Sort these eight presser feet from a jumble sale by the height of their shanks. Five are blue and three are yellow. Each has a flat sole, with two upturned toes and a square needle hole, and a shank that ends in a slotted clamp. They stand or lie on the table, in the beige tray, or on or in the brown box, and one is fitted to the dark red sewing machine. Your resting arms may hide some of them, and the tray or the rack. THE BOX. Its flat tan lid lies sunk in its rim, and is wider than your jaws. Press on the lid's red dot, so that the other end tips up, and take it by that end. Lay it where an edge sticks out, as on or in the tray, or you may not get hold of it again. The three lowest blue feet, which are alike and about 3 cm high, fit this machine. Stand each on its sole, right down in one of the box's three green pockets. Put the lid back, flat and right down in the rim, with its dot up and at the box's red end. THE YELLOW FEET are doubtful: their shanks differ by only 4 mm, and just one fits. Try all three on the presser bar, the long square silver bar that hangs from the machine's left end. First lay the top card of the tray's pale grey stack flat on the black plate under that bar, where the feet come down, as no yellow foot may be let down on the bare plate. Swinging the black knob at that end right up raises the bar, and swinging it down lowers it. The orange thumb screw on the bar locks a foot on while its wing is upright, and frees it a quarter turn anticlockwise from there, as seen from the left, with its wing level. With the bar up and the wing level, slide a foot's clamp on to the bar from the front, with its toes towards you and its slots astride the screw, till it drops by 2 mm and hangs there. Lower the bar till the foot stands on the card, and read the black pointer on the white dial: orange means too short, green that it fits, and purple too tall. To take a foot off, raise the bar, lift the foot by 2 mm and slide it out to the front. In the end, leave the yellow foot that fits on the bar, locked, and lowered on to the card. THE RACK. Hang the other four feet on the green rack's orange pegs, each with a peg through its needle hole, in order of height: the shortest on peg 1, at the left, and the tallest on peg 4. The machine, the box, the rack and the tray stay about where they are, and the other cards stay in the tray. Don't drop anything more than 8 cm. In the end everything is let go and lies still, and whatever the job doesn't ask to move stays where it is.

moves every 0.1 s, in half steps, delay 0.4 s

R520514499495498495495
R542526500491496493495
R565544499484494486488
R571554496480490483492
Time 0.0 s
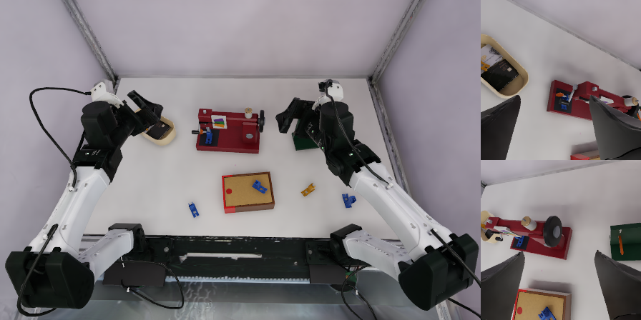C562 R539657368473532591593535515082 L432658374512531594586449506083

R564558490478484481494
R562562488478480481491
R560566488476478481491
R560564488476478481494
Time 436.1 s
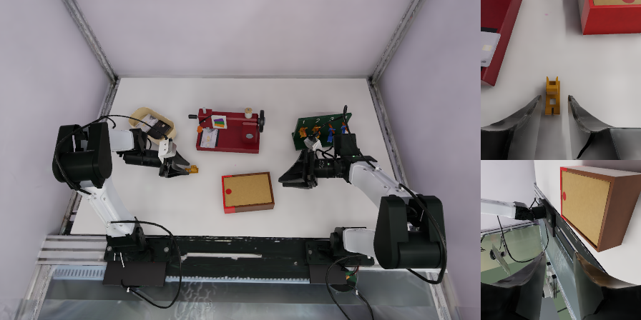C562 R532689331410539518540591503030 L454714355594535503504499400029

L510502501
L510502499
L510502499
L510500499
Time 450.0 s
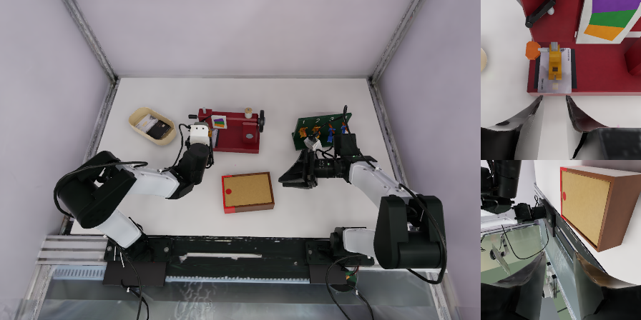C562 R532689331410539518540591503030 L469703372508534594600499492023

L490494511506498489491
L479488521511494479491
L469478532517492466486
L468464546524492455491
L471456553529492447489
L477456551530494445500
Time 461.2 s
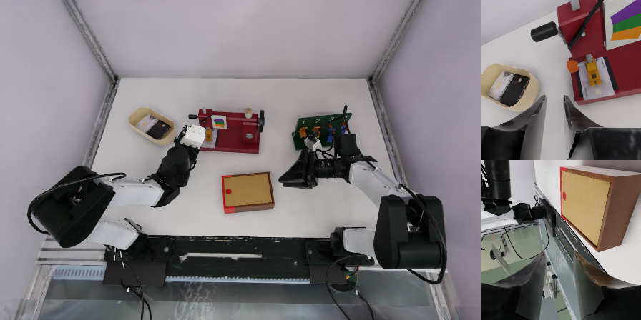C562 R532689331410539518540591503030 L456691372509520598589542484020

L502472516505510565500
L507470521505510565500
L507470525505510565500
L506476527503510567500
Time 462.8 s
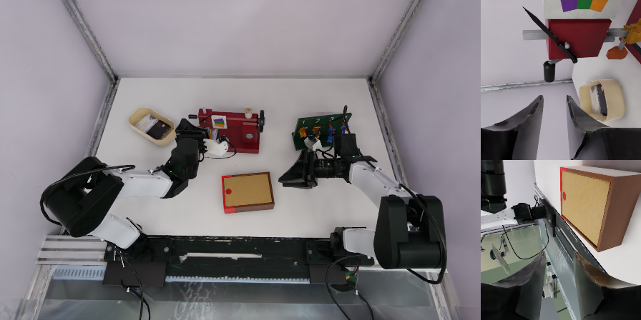C562 R532689331410539518540591503030 L457681379506518598503598481025

L506496515
L503502508
L502504502
hold
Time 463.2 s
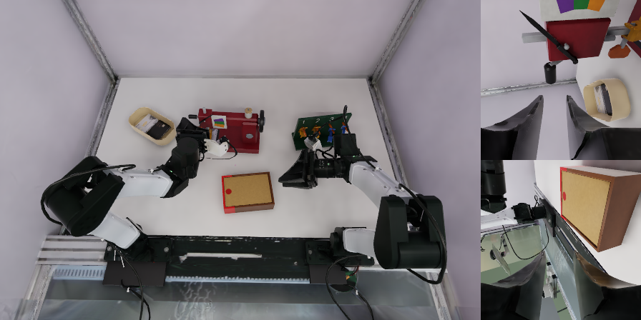C562 R532689331410539518540591503030 L457679380507518598500598482025

hold
hold
hold
hold
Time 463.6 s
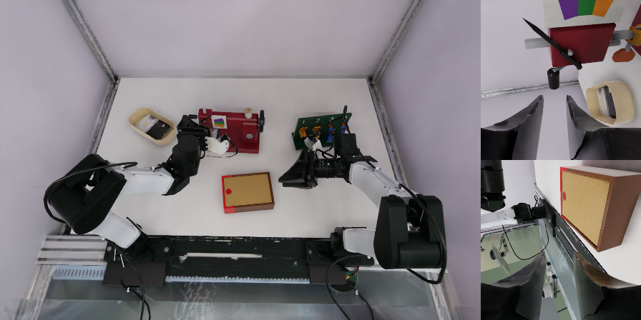C562 R532689331410539518540591503030 L458680381507518598499598482025

L501502510
L501504522
L502506529
L500506528
L501502522
L502496516
L502494514
L502496514
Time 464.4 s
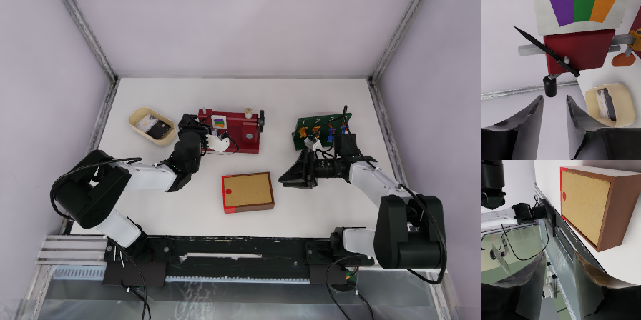C562 R532689331410539518540591503030 L458681385506520598498598481025

L504496519
L502496516
L500494512
L501494506
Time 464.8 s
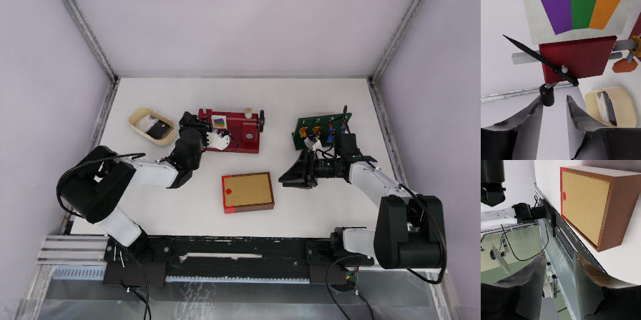C562 R532689331410539518540591503030 L458682387507520598498598480025

L500492502
L500494502
L500494502
L500494502
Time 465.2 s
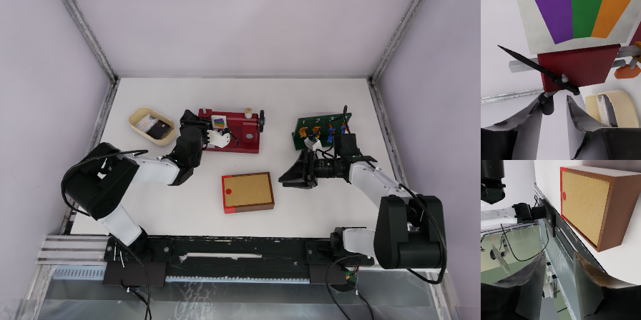C562 R532689331410539518540591503030 L458682389507520598498598480025

L500494500
hold
hold
hold
L500500500500500500494
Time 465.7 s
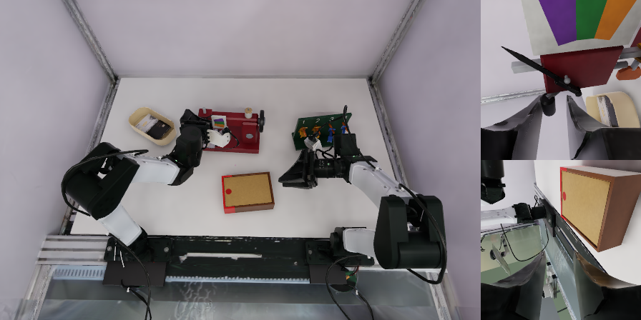C562 R532689331410539518540591503030 L459682390507519598498598481025

L500500500500500500494
L498502500500500500489
L498502500500500500493
L500502500498500500495
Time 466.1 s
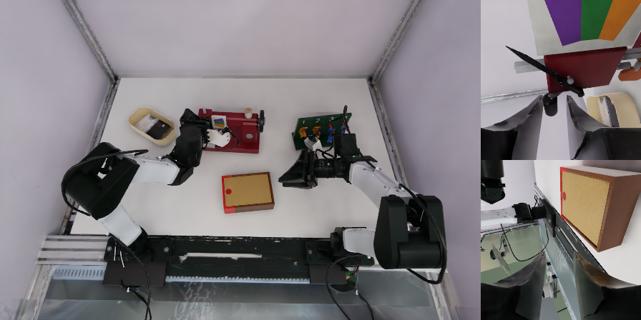C562 R532689331410539518540591503030 L459681390507518598499598482024

L498504498
L498504498
L500504498
L503508496
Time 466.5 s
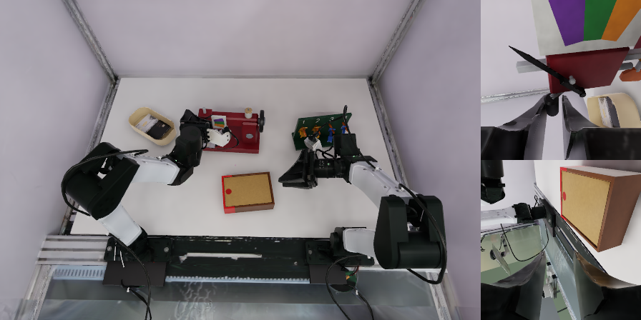C562 R532689331410539518540591503030 L459681390507517598499598483014

L505512495
L503516492
L503518490
L504522488
L504526488
L502530486
L502532482
L501536480
L499538478
L497542475494500503500
L497546475494500503500
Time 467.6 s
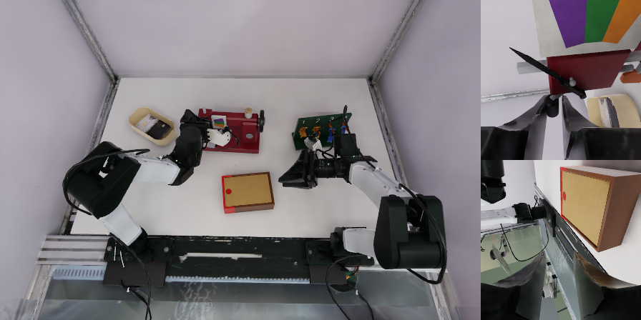C562 R532689331410539518540591503030 L459681390507516598500599484014

L497548475491500505500
L497550475491500505500
L498556473489500507500
L498560473489500507500
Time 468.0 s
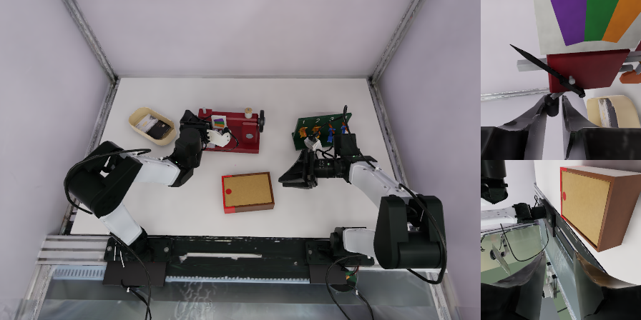C562 R532689331410539518540591503030 L459681389508514599501599486014

L498564473487500508500
L498568473485500508500
L498574473485500510500
L498578473482500512500
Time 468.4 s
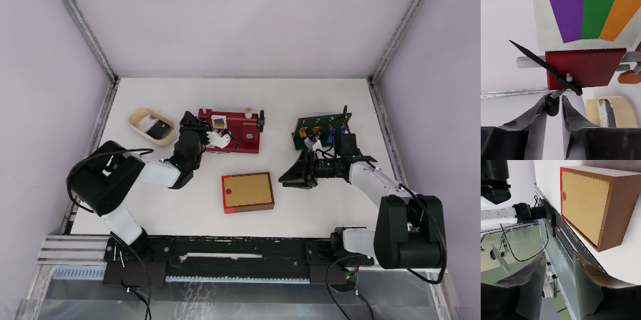C562 R532689331410539518540591503030 L459682389508511599503599488014

L498582473480500511500
L496588473478500513500
L495594475476502515500
L495598475476502515500
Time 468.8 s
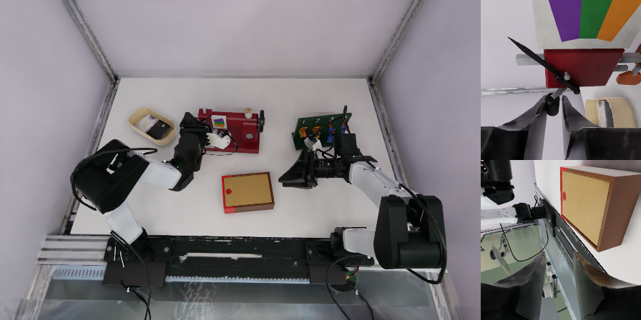C562 R532689331410539518540591503030 L459682388507508599505600492014

L497604477474502517500
L497608475472502516500
L499608478469504518500
L499612476467504520500
